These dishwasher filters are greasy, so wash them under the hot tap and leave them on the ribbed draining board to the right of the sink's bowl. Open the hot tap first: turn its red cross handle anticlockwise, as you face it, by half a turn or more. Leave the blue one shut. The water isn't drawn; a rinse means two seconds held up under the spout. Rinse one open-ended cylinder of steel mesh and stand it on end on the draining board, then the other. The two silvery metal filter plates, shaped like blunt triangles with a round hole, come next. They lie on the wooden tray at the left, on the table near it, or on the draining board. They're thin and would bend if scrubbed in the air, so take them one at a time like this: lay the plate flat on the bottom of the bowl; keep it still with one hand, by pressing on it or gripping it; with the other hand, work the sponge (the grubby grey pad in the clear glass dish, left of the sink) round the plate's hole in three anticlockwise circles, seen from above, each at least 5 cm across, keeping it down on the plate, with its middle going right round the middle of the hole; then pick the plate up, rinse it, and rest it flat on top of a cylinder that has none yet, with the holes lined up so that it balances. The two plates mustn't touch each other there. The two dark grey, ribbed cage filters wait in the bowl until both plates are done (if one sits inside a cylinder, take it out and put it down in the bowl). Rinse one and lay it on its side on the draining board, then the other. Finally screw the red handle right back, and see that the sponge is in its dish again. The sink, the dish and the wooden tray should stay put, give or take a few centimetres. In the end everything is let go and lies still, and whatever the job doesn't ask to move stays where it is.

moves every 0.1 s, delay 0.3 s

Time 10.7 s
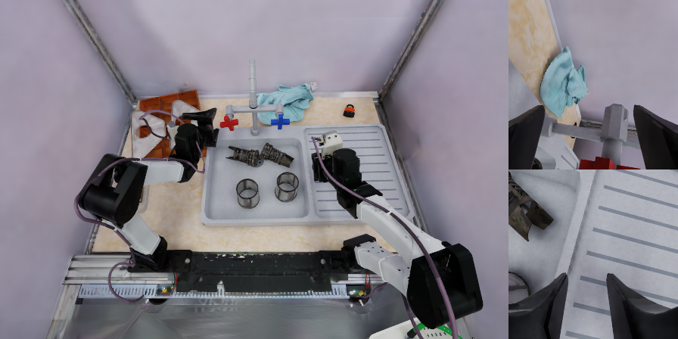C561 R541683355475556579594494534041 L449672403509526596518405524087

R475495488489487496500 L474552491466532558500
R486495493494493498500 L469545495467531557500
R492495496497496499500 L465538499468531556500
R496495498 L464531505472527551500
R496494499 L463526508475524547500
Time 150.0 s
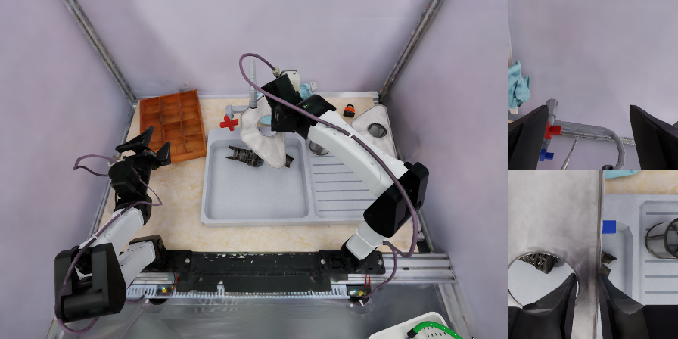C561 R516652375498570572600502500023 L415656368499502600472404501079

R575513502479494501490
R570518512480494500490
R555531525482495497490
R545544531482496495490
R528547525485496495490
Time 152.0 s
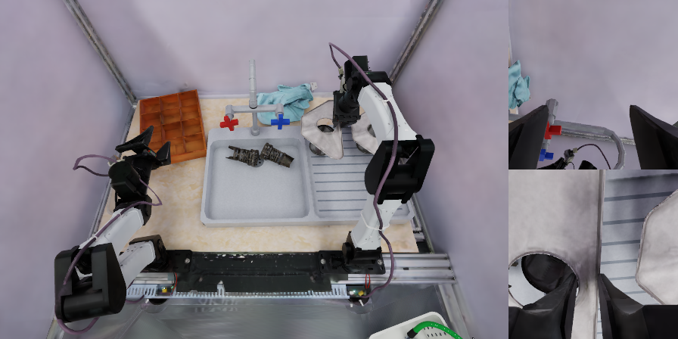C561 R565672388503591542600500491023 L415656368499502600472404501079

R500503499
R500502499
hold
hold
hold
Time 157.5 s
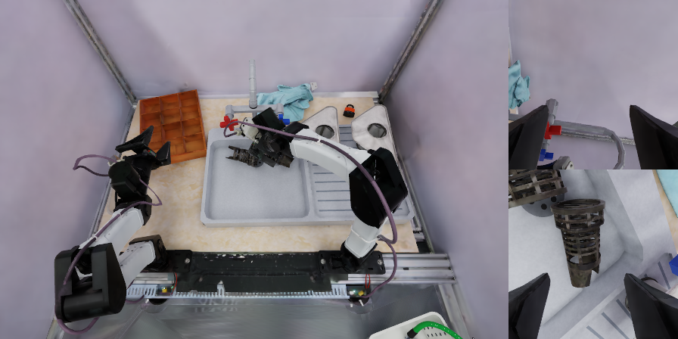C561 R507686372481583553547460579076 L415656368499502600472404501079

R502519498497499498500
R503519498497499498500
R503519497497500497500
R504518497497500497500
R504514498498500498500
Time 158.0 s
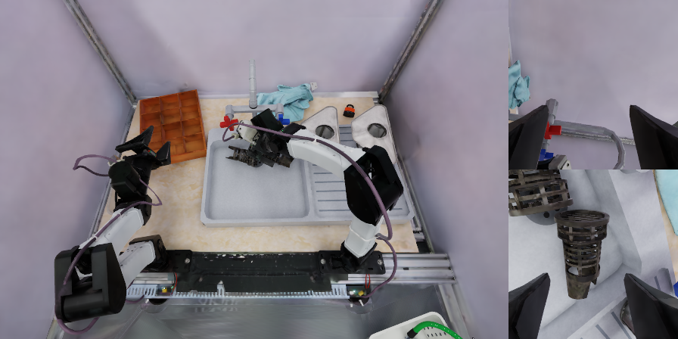C561 R506686373479582554543459580076 L415656368499502600472404501079

R502506499
hold
R499497501
R499497501
R500497500
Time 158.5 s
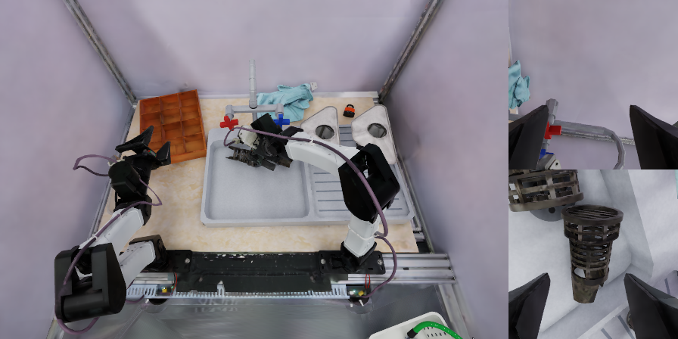C561 R507692372481584551542460582076 L415656368499502600472404501079

R500498500
R500498500
R500498500
R500498500
R500498500
R500498500
R500498500
hold
R500498500
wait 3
R498505507501502501500
R497513514502503502500
R499526519502503502500
R501540521501503501500
R504544515
R505542509498501498500
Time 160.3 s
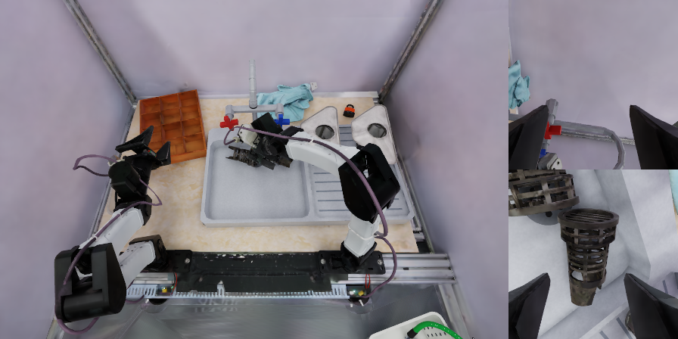C561 R506692375480582553544459580076 L415656368499502600472404501079

R503530505
R501521504499500499500
R501516502
R501515500
R501514499
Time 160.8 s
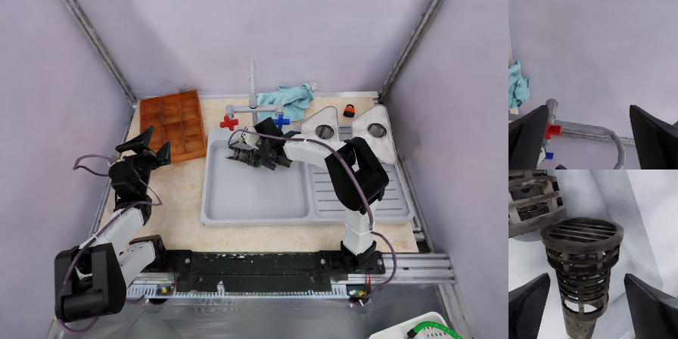C561 R509702379482583553545459579076 L415656368499502600472404501079

R501514499
R501514498
R501514499
R502512498
R502508498
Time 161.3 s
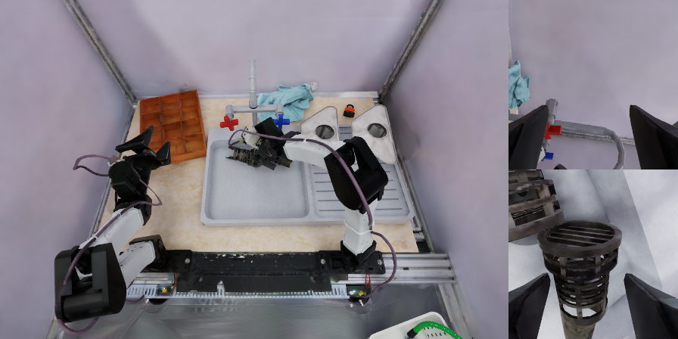C561 R508703379482582554546459579076 L415656368499502600472404501079

R501503499
hold
hold
hold
hold
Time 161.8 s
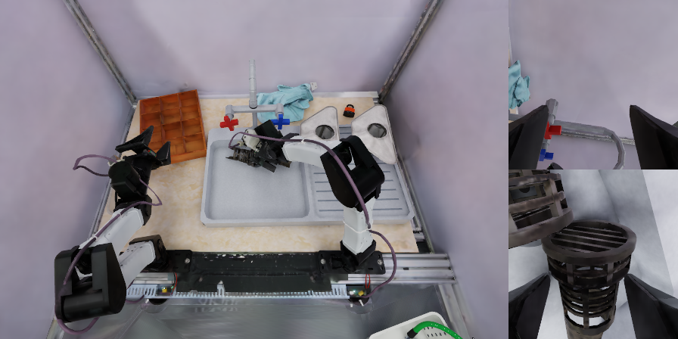C561 R509706379483584552545460580076 L415656368499502600472404501079

R500499500500500500460
R500499500500500500460
R500499500500500500467
R500500499499500500482
R500500499499500500482
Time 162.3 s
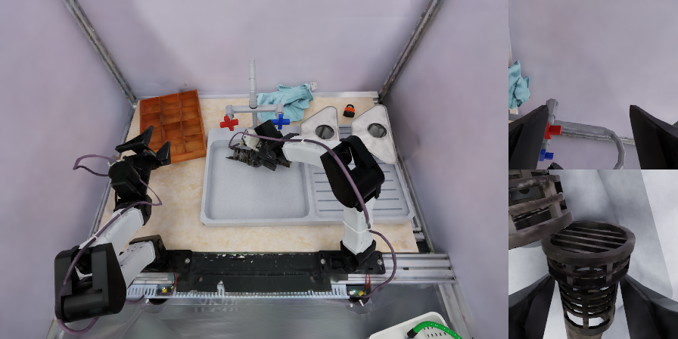C561 R509706379483583552545459579052 L415656368499502600472404501079

R500500499500500500482
R500489493
R499478486499501500490
R497460474504501504490
R496442463509500509490
R499440448517499517490
R504446441522498522490
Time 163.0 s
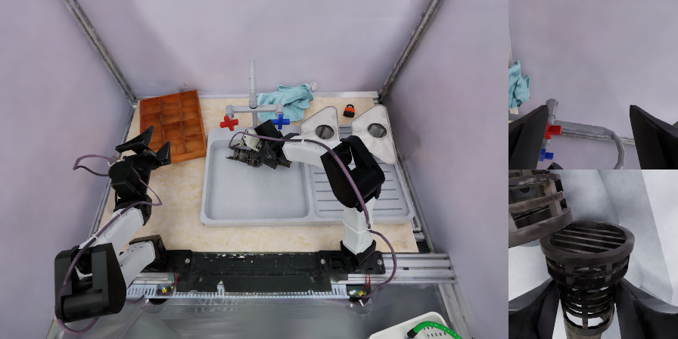C561 R509705377483584551544460580052 L415656368499502600472404501079

R501458451522500529490
R491460468521500534490
R465443504519502545490
R447428527517501553490
R437412544515499561490
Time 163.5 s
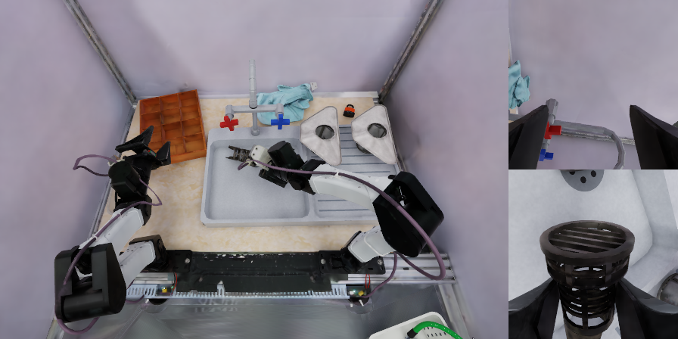C561 R513692353465570563548456576052 L415656368499502600472404501079

R438404549514497564490
R447409547512496560490
R453409541512495555490
R465426529511495542490
R477443521509497530490
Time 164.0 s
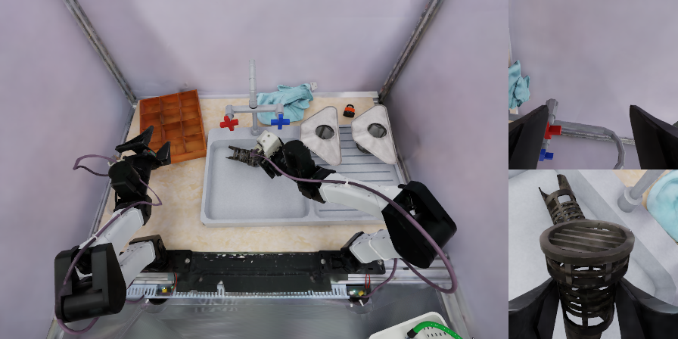C561 R498676365438533571569480569052 L415656368499502600472404501079

R486456512507498520490
R490464508506498514490
R493467506506499511490
R494469506506499509490
R495472506506500508490
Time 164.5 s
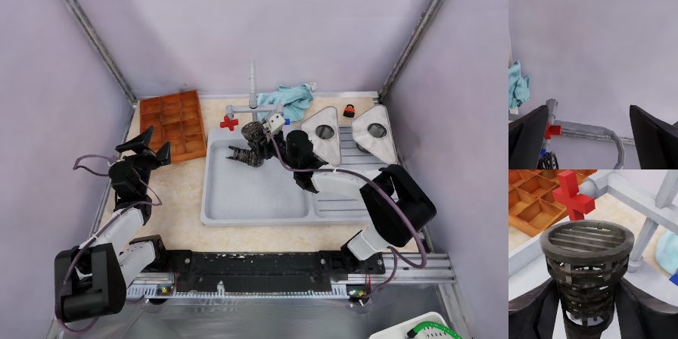C561 R491666372430511571571498570052 L415656368499502600472404501079

R495473506505500507490
R496476505505500506490
R497483503503500504490
R499493501
hold
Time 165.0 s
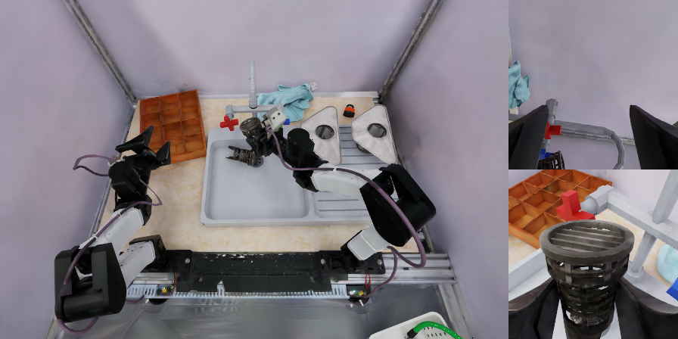C561 R489660374430504571571500571052 L415656368499502600472404501079

hold
hold
hold
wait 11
R511509489497496494490
R522518479493492489490
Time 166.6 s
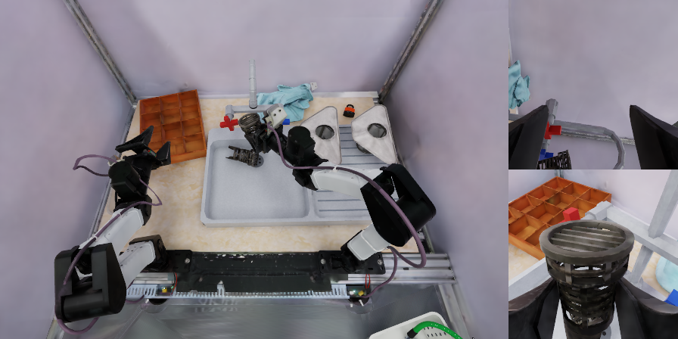C561 R489659374429502571571500571052 L415656368499502600472404501079

R546521464490488483490
R564525451488486479490
R575530443486485477490
R576533440485484476490
R571540441483485476490
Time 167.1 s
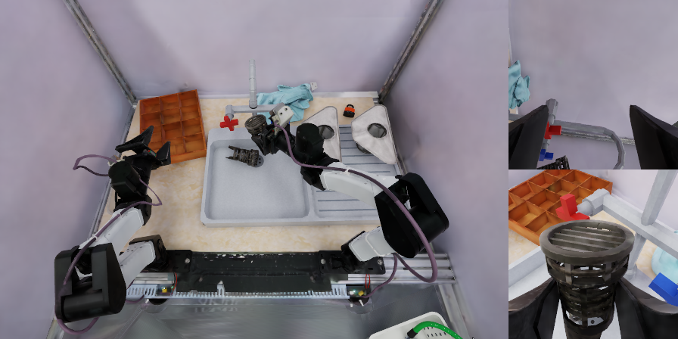C561 R501657369427512567568497574052 L415656368499502600472404501079

R567545442481485476490
R561543444480486477490
R558533447482487478490
R556528449483487477490
R556529448482487477490
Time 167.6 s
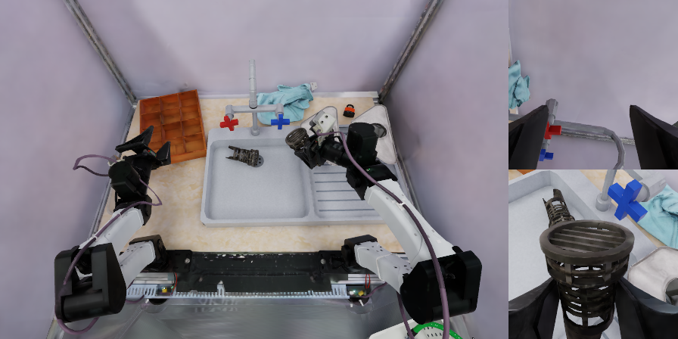C561 R533661355430537561562489577052 L415656368499502600472404501079

R561533450479486476490
R565537452476487476490
R571540458474487477490
R575540464474488477490
R571546472475490479490
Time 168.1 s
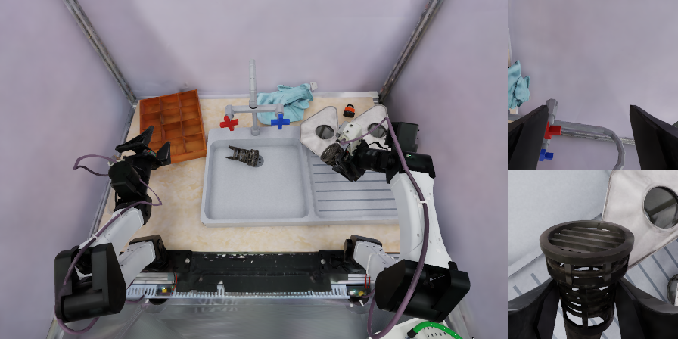C561 R561666344445566552557484580052 L415656368499502600472404501079

R566552478477491482490
R544555481481493488490
R529554486486495494490
R511545488491496498490
R499541486492497502490
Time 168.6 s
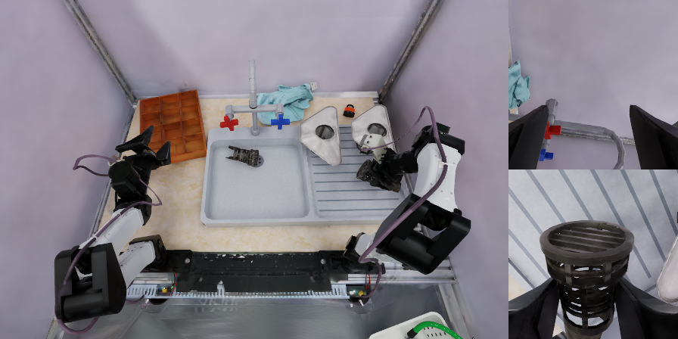C561 R590681338464588530551492585052 L415656368499502600472404501079

R493532485492498504490
R490525485493498505490
R489520485493498505490
R489517484493498506490
R489515484493499506490
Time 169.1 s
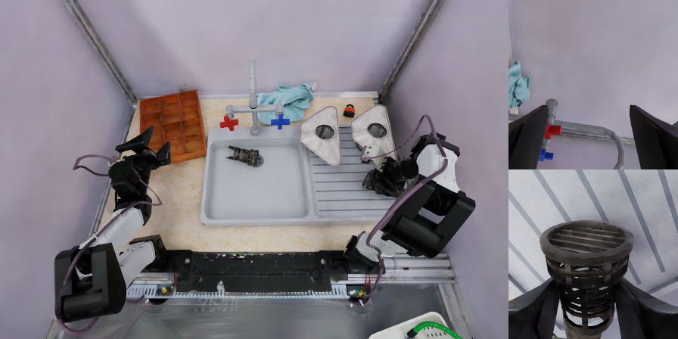C561 R595691338467591526550493587052 L415656368499502600472404501079

R489514485493499506490
R488514485493499506490
R487514484493499506490
R488512486493499505490
R492506491496499504490
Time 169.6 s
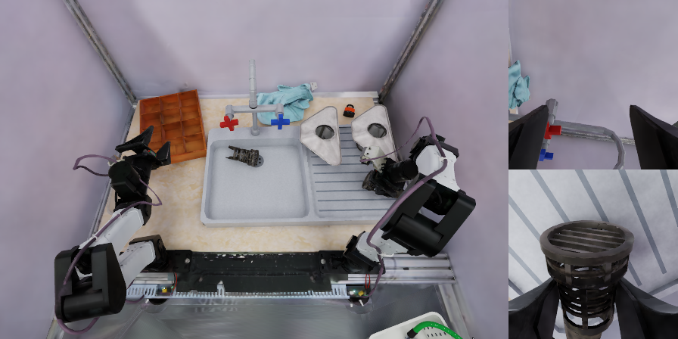C561 R595693337468591526549493587052 L415656368499502600472404501079

R495501495498499502490
R496500496
R496499497
R497499498
R498499499
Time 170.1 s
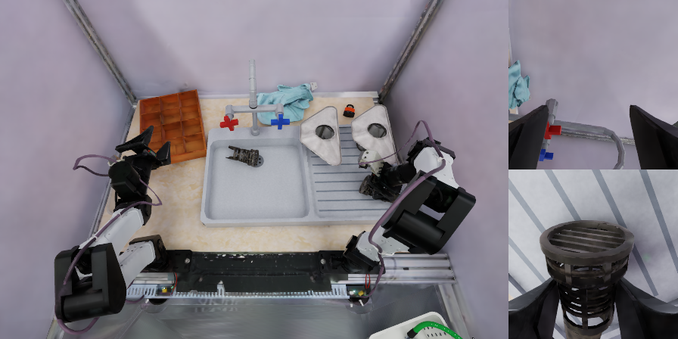C561 R593696335464591521549499587052 L415656368499502600472404501079

hold
hold
hold
R500499501500500500536
R500499501500500500536
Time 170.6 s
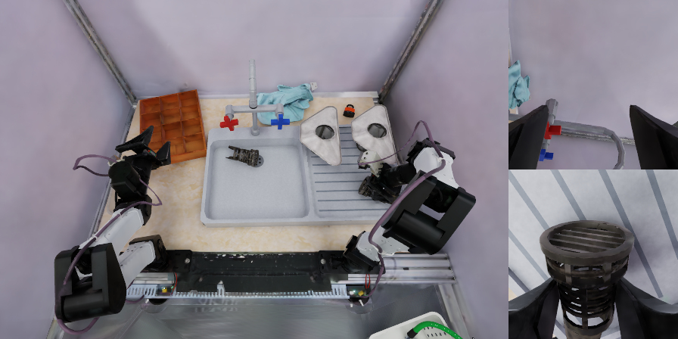C561 R592696334464591520549500587052 L415656368499502600472404501079

R500499501500500500532
hold
hold
hold
hold
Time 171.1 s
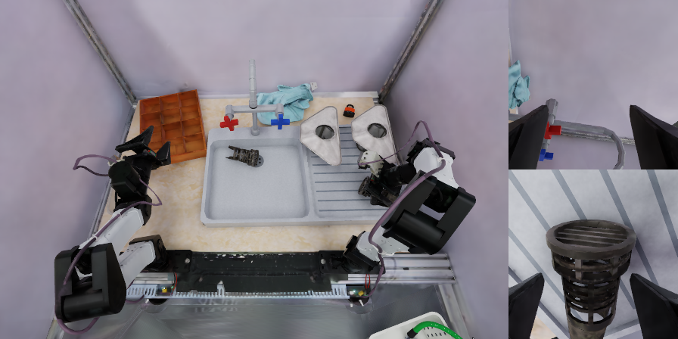C561 R592696334463591520549501587087 L415656368499502600472404501079

R496487497499501502500
R492475492497501504500
R484458493499502504500
R478444497502502503500
R461450499506502503500
R447461499508502505500
R431483498508503507500
